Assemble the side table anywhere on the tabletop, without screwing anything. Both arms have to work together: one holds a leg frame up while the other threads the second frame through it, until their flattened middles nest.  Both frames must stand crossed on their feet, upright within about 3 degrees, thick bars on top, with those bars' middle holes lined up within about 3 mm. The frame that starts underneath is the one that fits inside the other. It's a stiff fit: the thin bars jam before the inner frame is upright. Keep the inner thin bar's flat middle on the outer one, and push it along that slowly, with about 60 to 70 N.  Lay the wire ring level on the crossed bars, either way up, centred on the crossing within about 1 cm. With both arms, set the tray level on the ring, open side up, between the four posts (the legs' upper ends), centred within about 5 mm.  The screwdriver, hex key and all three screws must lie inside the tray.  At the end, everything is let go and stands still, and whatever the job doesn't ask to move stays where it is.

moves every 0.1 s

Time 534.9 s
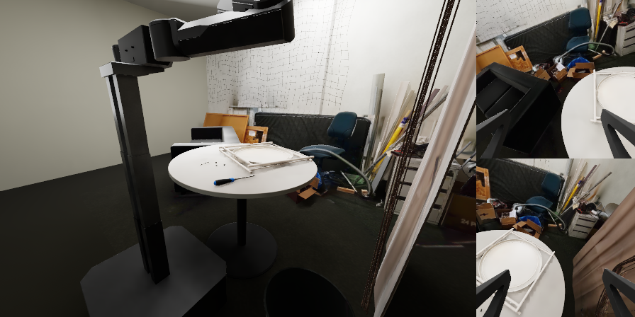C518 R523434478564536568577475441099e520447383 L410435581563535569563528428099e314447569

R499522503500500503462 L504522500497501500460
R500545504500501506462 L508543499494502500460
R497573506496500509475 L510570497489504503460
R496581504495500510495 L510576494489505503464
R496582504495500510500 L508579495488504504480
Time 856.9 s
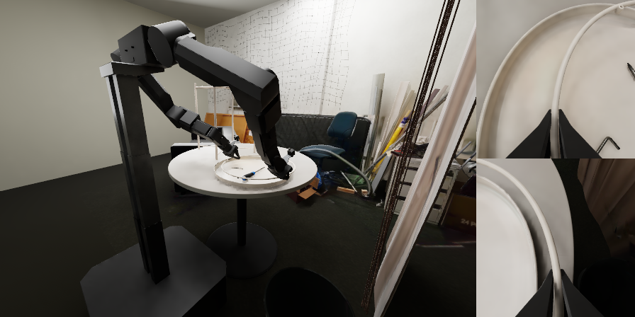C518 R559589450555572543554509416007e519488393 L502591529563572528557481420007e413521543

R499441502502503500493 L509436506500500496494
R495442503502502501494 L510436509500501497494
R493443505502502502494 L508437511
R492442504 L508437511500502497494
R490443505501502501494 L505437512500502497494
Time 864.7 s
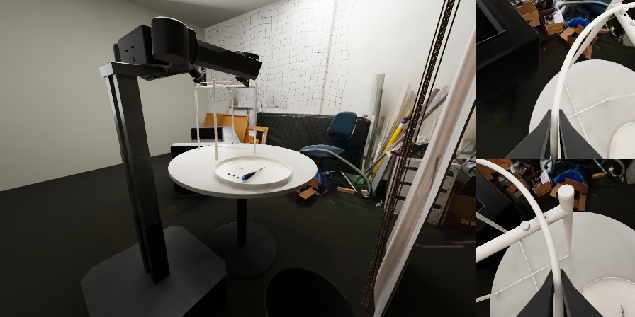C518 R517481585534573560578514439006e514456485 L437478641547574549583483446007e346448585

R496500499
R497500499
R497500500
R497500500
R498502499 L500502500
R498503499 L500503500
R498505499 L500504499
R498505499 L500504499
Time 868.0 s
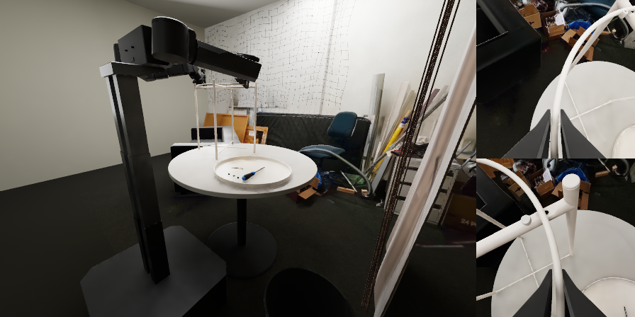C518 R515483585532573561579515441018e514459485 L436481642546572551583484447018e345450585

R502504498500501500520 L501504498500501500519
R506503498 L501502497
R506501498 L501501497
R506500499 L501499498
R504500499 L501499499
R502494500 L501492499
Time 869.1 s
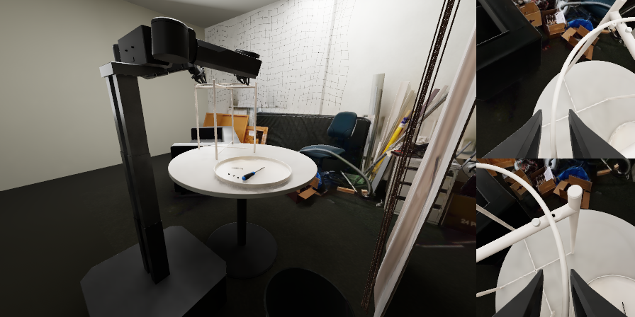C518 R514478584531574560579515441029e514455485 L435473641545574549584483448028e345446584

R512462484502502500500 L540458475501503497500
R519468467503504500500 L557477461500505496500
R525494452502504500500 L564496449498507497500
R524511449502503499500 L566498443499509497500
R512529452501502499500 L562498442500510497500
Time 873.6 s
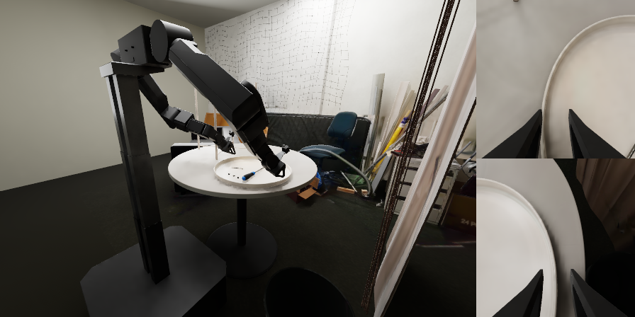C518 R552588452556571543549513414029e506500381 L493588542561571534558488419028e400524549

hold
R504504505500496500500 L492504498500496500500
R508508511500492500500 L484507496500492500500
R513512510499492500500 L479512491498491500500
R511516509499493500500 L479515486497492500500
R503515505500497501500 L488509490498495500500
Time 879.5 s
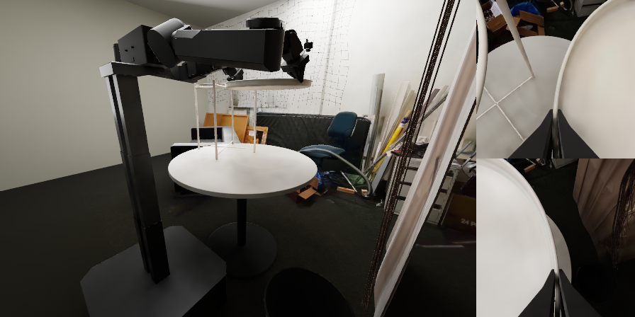C518 R569482462552576539550510414004e515462376 L509483554558575532559489420005e420452572

R522443535506499495496 L520441536502497495496
R515446538506500496496 L518439541502498495496
R505451535504502498496e522485540 L515445542501500496496
R500458544504500498496e521479541 L504454549502498496496
R497463549503497497496 L495459550502496496496
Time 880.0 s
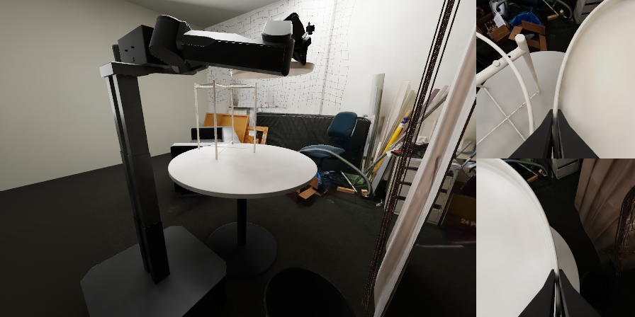C518 R574463480555574539548510413004e527462397 L516466573559574532558489419004e416442573

R496474556504495498496 L487467551502494497496
R495480559504494499496 L483471550501493497496e480492510
R494481558503494498496e510479543 L479474547501493496496e478495511
R493480557503493498496e507474540 L478476545502493495496
R490482554502493498496 L473481543501493497496
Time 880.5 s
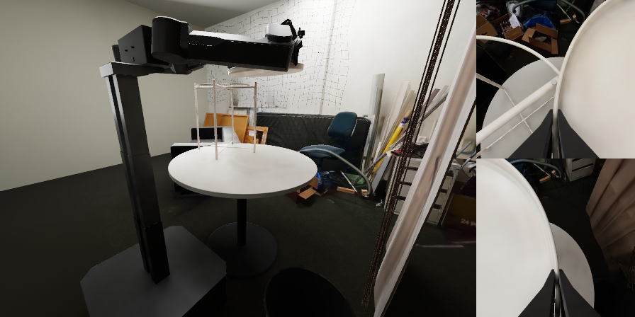C518 R573460507551574544556510418004e532456419 L507462595556574537565489425005e406440578

R489484556504493499496 L471481541501493497496
R483485556503493499496e501482541 L465481540502492497496
R479482555503493499496e499477539 L461480538502492496496
R475479550503493498496 L457481535502493497496
R474481550504493498496 L455481532503494497496
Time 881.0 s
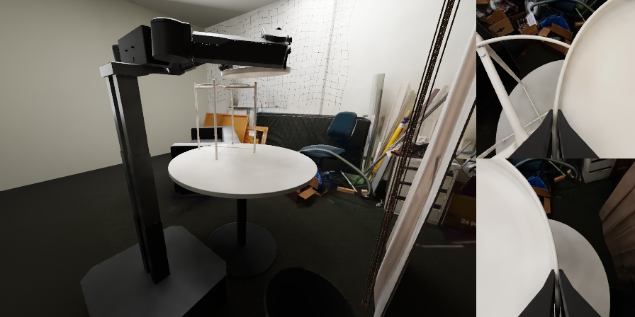C518 R564461533546574549565510424004e532451439 L489461613550575543574489433005e392441583

R471483548504493499496 L452483530503493497496
R469482547504493499496e492482535 L451483529503493497496
R468482545504493499496e491480533 L450483526503494497496
R468479543503493498496 L449484525503494497496
R465480542504494498496 L448483524503494497496
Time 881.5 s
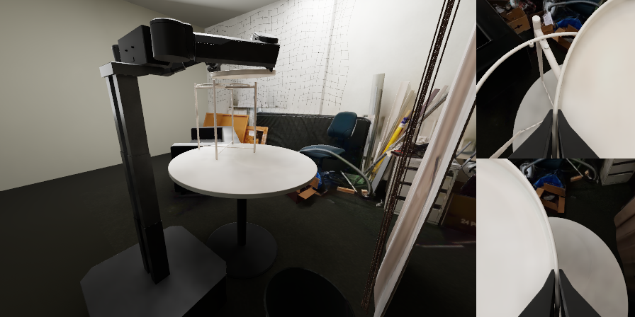C518 R549461555540574555573511433004e528447457 L465461627545575549581489442005e372442586

R461482540504494499496 L448485523503494497496
R460482537504495499496 L448485522503495497496
R458481535504496499496e484483531 L448485521503496497496
R458480535504496498496e482481530 L448484522503496497496
R458479534503495498496 L449485521502496497496
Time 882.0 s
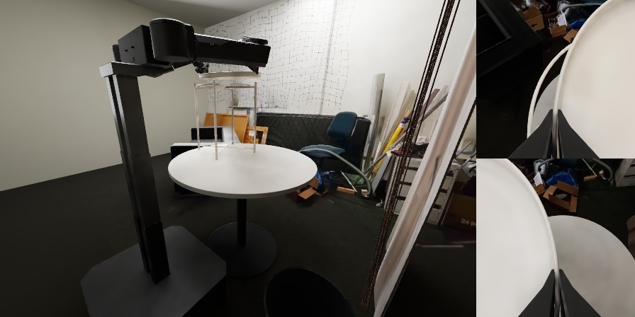C518 R529462573535574558578511438004e521445473 L440461638541575552585490448005e353444586

R470487525504497499496 L464491517503497497496
R479495517504499499496 L477499513503498497496
R493496506 L491498505502500498496
R499494501 L497493501
R500487501 L498485500502500497496
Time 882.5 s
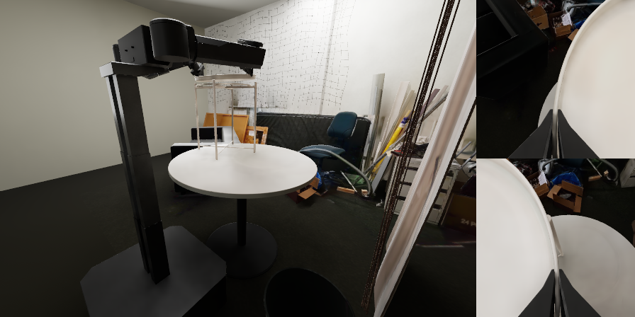C518 R522465578535574558579511439004e517445480 L433465642540575553585490449005e346446585

R500484501503500499496 L498484501503499497496
R500484501503500499496 L498484501503499497496
R499484501503500499496 L499484501503500497496
R499485501503499499496 L499484500503500497496
R500487501 L498487501502499498496
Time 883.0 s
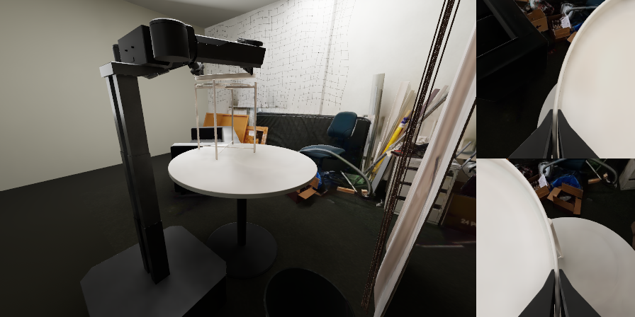C518 R522462579535572559579511440004e517445479 L433463642542573554585489449005e346446584

R500492500 L499492500
R500497499 L500497500
hold
hold
R499503499498500502496 L499504501498500502496
R497507500496500504496 L497508501496500503496
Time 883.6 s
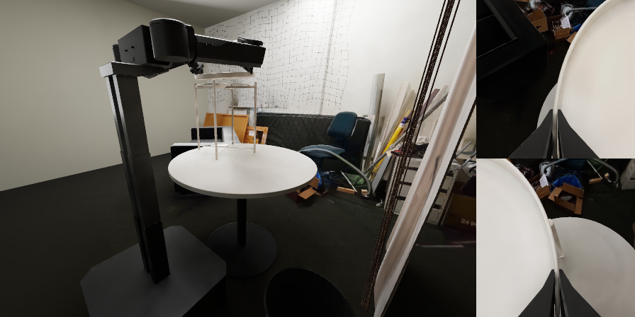C518 R522462578534573559579512440004e517444479 L432462641542574553585489449005e346445584

R497511501495500504496 L497512502495500504496
R495513502494500504496 L497515502494500504496
R496510502496500502496 L498513503496499503496
R498511502 L499514503497499502496
R499512501e499497501 L500514502
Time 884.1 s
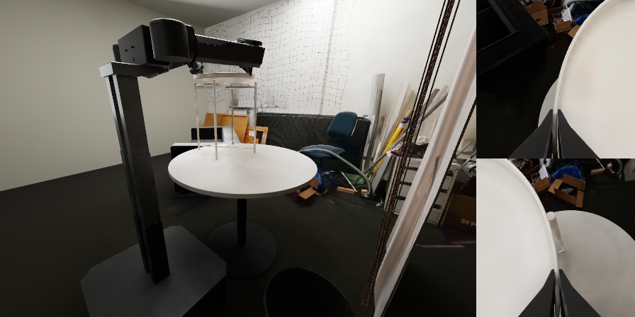C518 R521464579531577556579512439004e516444481 L431464642540577550585489449004e346445584

R499516501e499498501 L499517502498499502496
R501513498497500500496 L500518500497500502496
R501511498 L501516499
R501512499 L500517500
R500516499 L500519500e500500500
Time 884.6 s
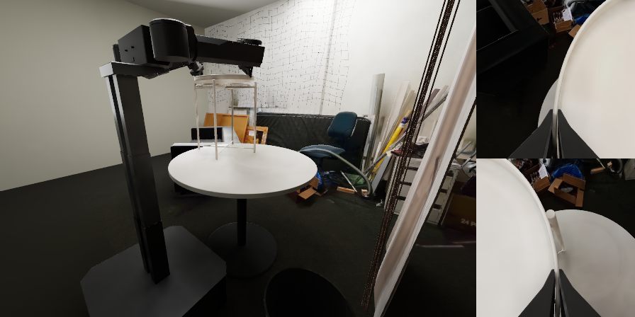C518 R521466579531577556578513439004e516444481 L431467642540577550586488450005e346446584

R500515498 L499517499498500502496e500499500
R499514498 L499512499498500503496
R499509499 L500506499
R499508499 L500505499
R499508498 L500506499
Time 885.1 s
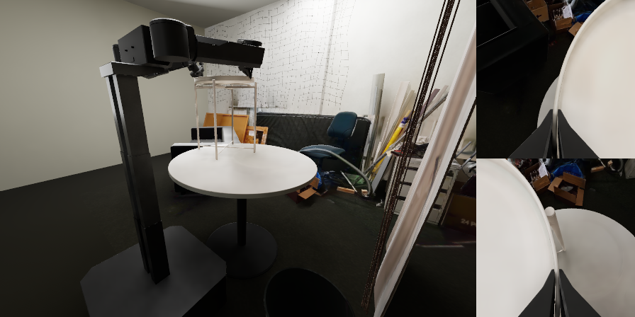C518 R521468579531577556578513439004e516445481 L431469642539578549586488450005e346446584

R500508498 L500506499
R499507499 L500505499
R500506499 L501503500
R500504499 L501502500
R500502499
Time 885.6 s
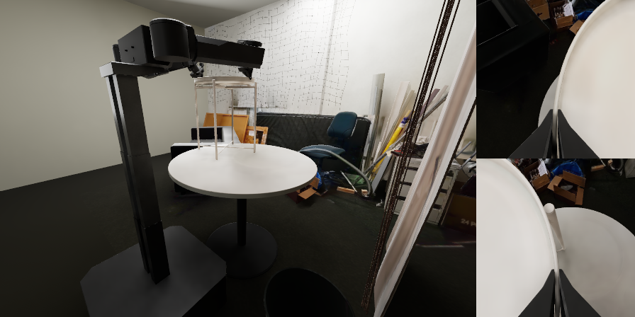C518 R520470579531578555578512439004e516445481 L431470642538579549586489450005e346445584

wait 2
R500503500 L500502500
R500505500 L500504500
R500506500 L500505500
R500507499 L500507500
R500506499 L500507499
R500507499 L500508499
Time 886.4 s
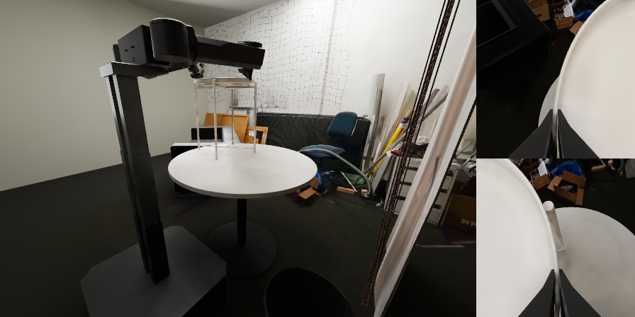C518 R521471579531577555578512439004e517446481 L431471642538578549586489450005e346446584

R500507499 L500509498
R500508500 L499510498
R500508500 L499511498
R499510500 L499512498
R499511500 L499512498
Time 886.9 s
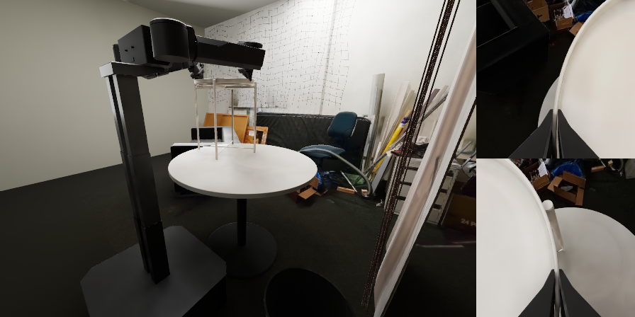C518 R521472579531577556579512439004e517447480 L431472642539578550586489450005e346446584

R499512500 L499513498
R499514500 L499514498
R499516500 L499516498
R499516499 L499516498
R499516499 L499516498
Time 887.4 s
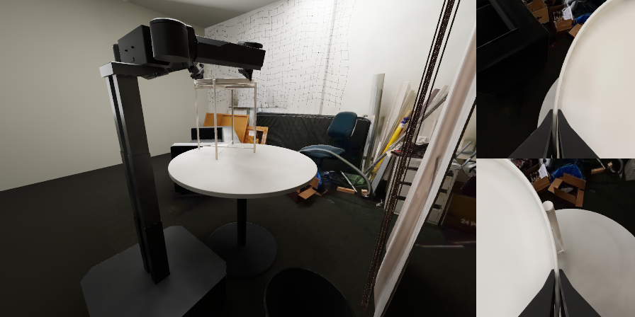C518 R521472579532576556579512439004e517447480 L431472642539577550586489450005e345447584

R499516499 L499516498
R499515499497500501496 L499516498
R499516499497500501496 L499516498
R500500500500500500496 L500500500500500500496
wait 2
L500503499
R499499500 L500502499
R499497500 L499500498499500501496
R498495499498500501496 L498500498498500501496
R498493499 L498498498
R500491500 L499496500500500500496
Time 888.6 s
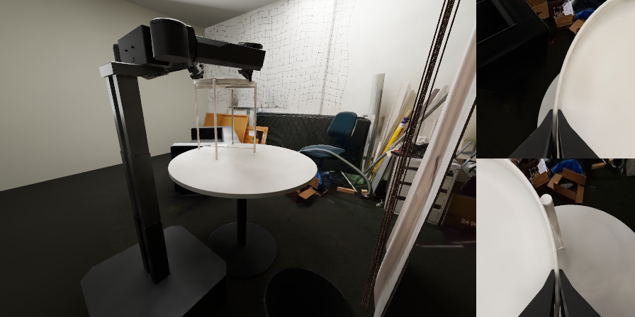C518 R520473578530578555579512439004e517447480 L431473641538579548586489450005e345447584

R500489501 L499495500
R500488501 L499495500
R500488501 L499495500
R500488501 L499495500
R500489501 L499495500
R500489501 L499495500
R500490501 L499496501
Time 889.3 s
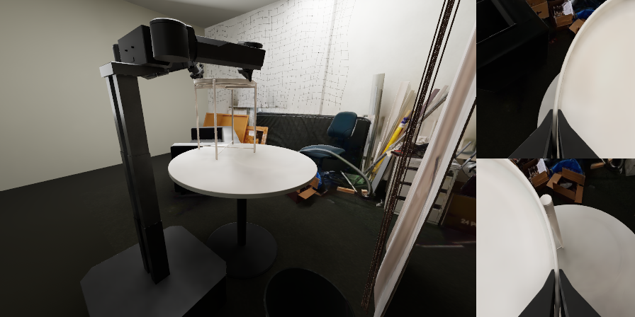C518 R520472578531578554579511439004e517447480 L431472641538579548586489450005e345446584

R500492501 L499497501
R499495501
R499496501
R499497501 L498501500
R500497501
R500498501
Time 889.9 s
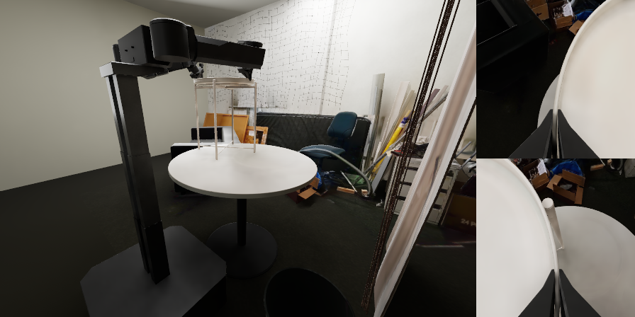C518 R520471578531578555579511439004e517446480 L430471641539578549586489450005e345446584

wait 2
R500500500 L500503500
R500501500 L500504500
R500503500 L500506500
R500504500 L500507500
R500506500 L500508500
R500507499 L499509500
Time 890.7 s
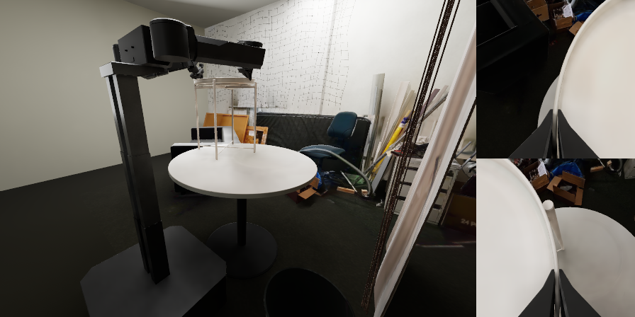C518 R520471578531577555579511439004e517446480 L431472642539578549586489450005e345446584

R499508499 L499509499
R499510499 L499509499
R499511499 L499509499
R499512499 L500509499
R499513499 L500510499
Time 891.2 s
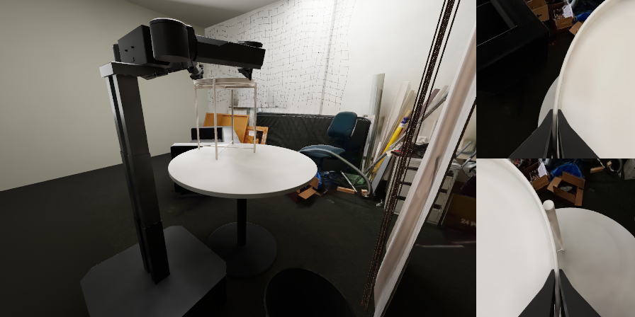C518 R520471578532577555579511439004e517446480 L430473642539578550586489450005e344447584

R500514499 L500511499
R499514499 L500511499
R499514498 L500511499
R499513498 L500511499
R499512498 L499511499498500502496
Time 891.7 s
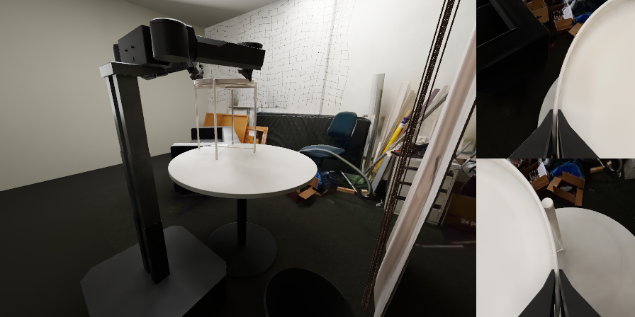C518 R520472579532577555578512439004e517447480 L431473642539577550586489450005e344447584

R499511498 L499511498497500502496
R499511498 L500511499
R499509498 L500510499
R499508499 L501510498
R499507499 L501509498
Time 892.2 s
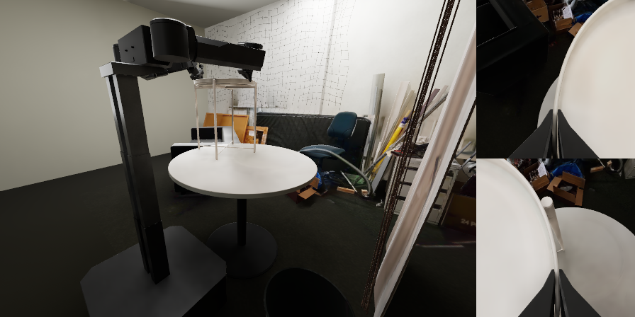C518 R520473579532577556578512439004e517448480 L431474642540577550586489450004e344448584

R499506499 L501509499
R499506499 L501509499
R500500500500500500496 L500500500500500500496
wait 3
R500500500500500500526 L499502500499500500526
R500500500500500500526 L499501500500500500526
R501500500500500500521 L500501500500500500521
R503499500
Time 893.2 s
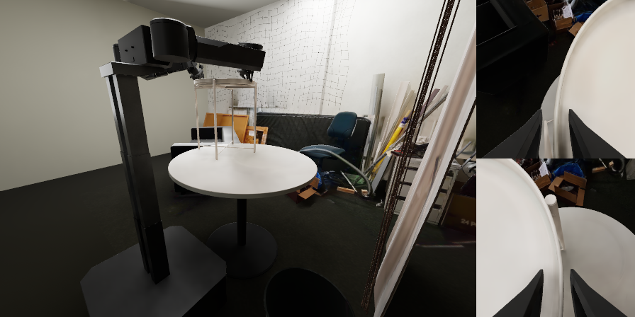C518 R519473579531577556579512440029e517448480 L430474642539577550586488450029e344448584

R504499500
R503499500
R502499500
R502492499 L500493500
R503485499501501499500 L499486501
R504475499502501498500 L498474503502500499500
R505466498503500498500 L496464506504499497500
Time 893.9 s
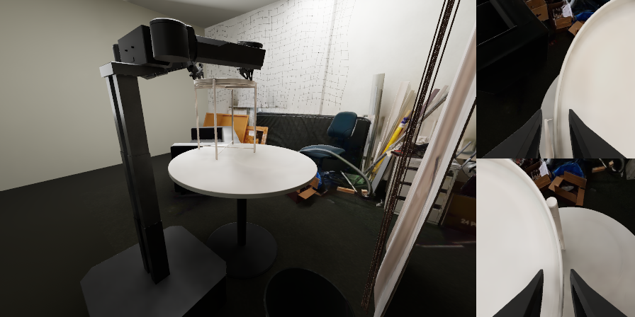C518 R519469578531577556580512441029e518446478 L430470641540577549585488449029e342446583

R514468483505500497500 L476470510505499496500
R524476467506501497500 L457480513506499496500
R533486451505502496500 L438489516505497496500
R531491450505501496500 L440493512504499497500
R521496456505499496500 L450498507504501498500
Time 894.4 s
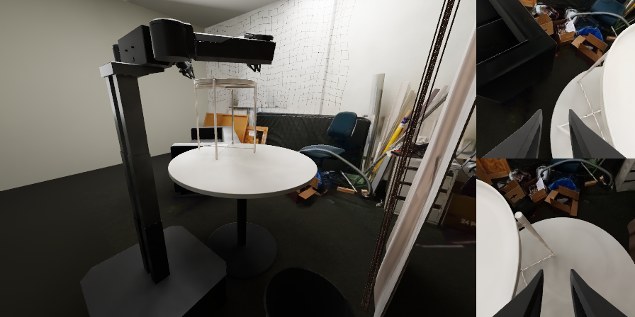C518 R532460561536570562578513439029e526444462 L407462648544570556585488449029e327446577

R518500459504498497500 L455499507503500497500
R510502475502498498500 L473499504
R504500490 L491499501
R497500501 L504500499
R494501502 L505500499
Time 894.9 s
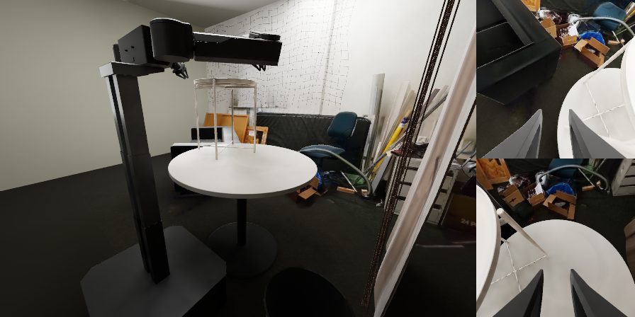C518 R537460552538567564579513440029e530447451 L397461650544568558586487450029e318447573

R494501502 L505500499
R495501502 L505500499
R497501502 L505500499
R497501502 L505500499
R498501502 L503500499
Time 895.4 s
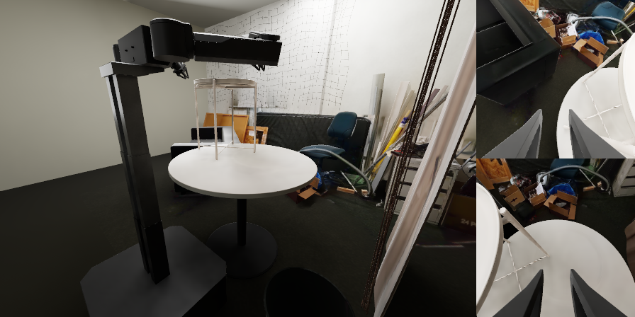C518 R536460553537567564580513441029e530447451 L398461650545568558585487449029e319447573

hold
hold
hold
hold
hold
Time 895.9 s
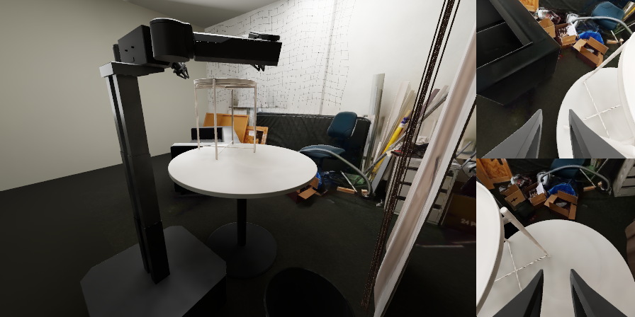C518 R536460553537567564580513441029e530447452 L398461650545568558585487449029e319447573

hold
hold
hold
hold
hold
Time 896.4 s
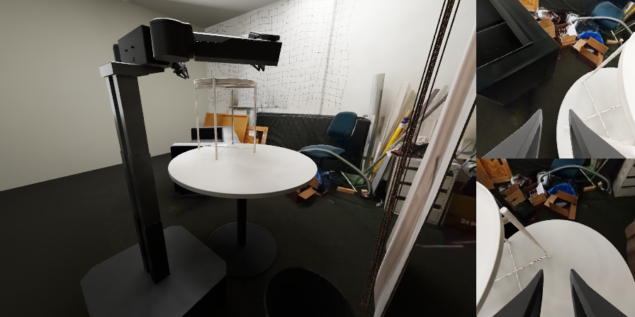C518 R536460553537567564580513441029e530447452 L398461650545568558585487449029e319447573

hold
hold
hold
hold
hold
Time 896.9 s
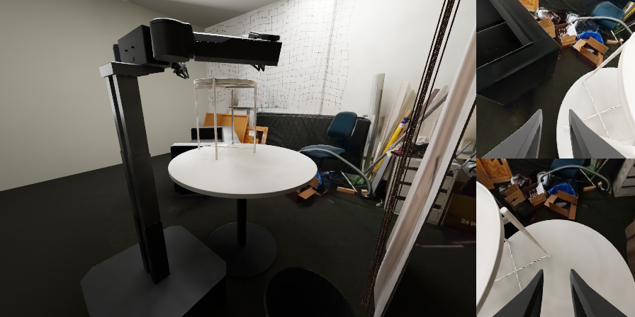C518 R536460553537567564580513441029e530447452 L398461650545568558585487449029e319447573

done
